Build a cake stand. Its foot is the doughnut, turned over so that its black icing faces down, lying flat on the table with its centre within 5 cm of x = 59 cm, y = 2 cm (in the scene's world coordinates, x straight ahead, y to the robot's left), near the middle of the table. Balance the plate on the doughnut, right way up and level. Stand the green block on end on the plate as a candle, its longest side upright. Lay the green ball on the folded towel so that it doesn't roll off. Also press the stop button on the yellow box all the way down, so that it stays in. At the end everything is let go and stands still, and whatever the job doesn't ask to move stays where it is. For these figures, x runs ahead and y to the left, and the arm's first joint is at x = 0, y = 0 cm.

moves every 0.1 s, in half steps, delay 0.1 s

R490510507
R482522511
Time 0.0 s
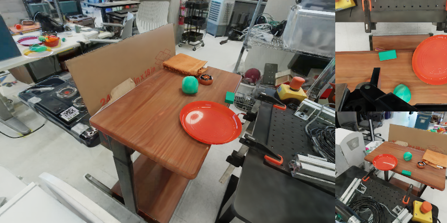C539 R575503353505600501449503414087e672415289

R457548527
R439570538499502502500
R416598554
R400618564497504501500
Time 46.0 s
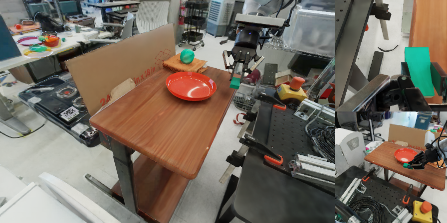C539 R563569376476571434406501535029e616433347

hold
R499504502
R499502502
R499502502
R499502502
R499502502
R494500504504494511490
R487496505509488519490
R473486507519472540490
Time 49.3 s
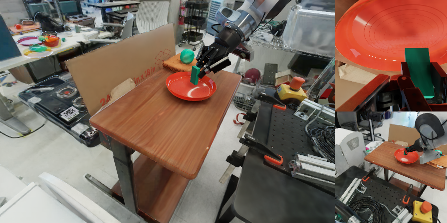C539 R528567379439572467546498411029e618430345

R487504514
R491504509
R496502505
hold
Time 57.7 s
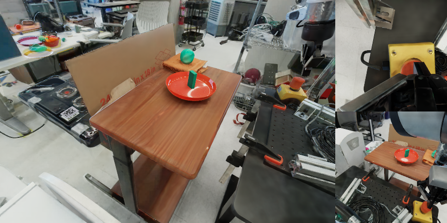C539 R625563382527596490467500406000e646412318

R501520503
R501518503
R501518503
R501514503
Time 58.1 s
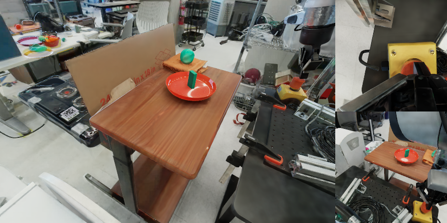C539 R625566382527596490468499405000e644413320

R501512503
R501510503
R501510503
R501510503
R501510503
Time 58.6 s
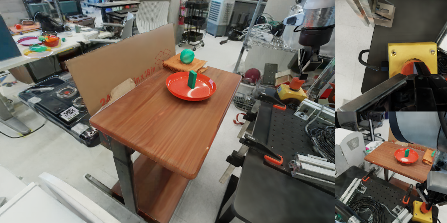C539 R625566382527596491468499405000e644413321

R502508501
R503506499
R501504498
R502504496
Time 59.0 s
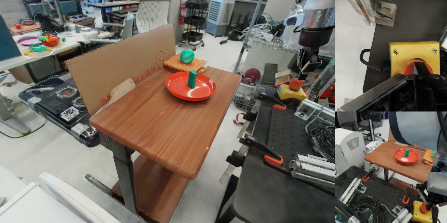C539 R626567383526596491468500405000e644413321

R502504496
R502504496
R502504496
R502504496
R502504496
R502504496
R502504496
R502506496
R502508496
R502508496
R502510496
R502510496
R502510496
R502510496
R502510496
R502510496
R502510496
R502510496
R502510496
R502510496
R502510496
R502510496
R502510496
R502510496
R502500496
R502490496
R499462497
R496434498
R489392499498500499540
R480356500498498499540
R471344500499498502540
R467346496498496504540
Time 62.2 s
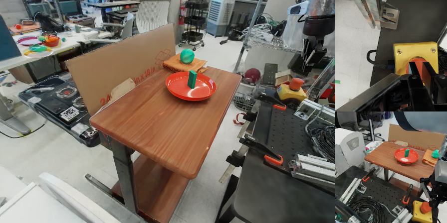C539 R625556384528596492467501406015e648412314

R472374489498496504540
R475402487497496503540
R481436483495496502540
R485460484492496503540
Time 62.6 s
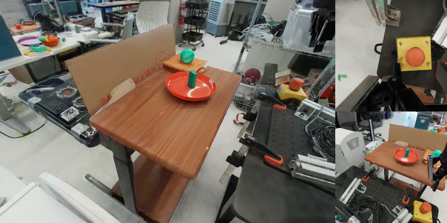C539 R623541386527596494467503406049e654411303

R487474485492496503533
R487478485492496503525
R489478486495498502516
R489478486495498502508
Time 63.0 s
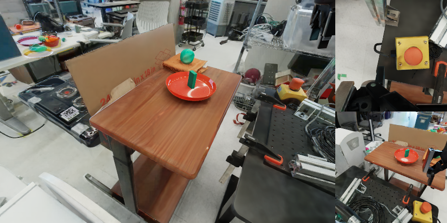C539 R622539385527596493467502406083e655411301

R490480489
R493484492
R495490496
R499496497
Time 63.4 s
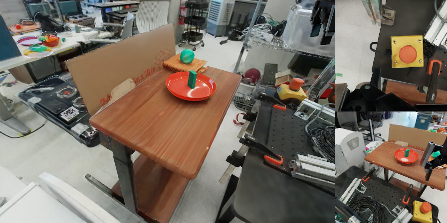C539 R621536384526596491468500405087e656411300

hold
hold
R500504500
R500504500
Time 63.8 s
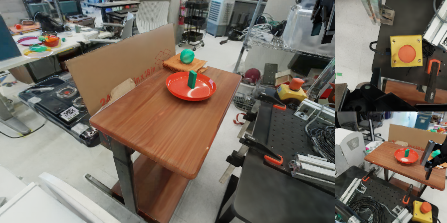C539 R621536384526596491468500405087e656411300

R500504500
R500504500
R500504500
R500504500
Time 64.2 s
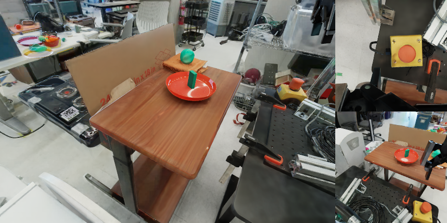C539 R621536384526596491468500405087e656411300

R500504500
R500504500
R500504500
hold
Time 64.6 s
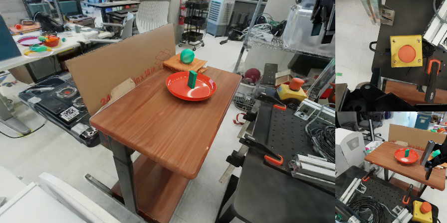C539 R621536384526596491468500405087e656411300

hold
hold
hold
hold
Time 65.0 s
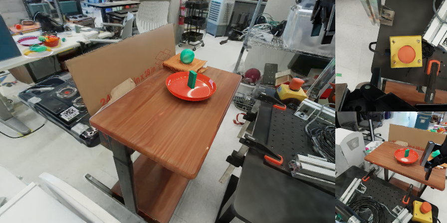C539 R621536384526596491468500405087e656411300

done
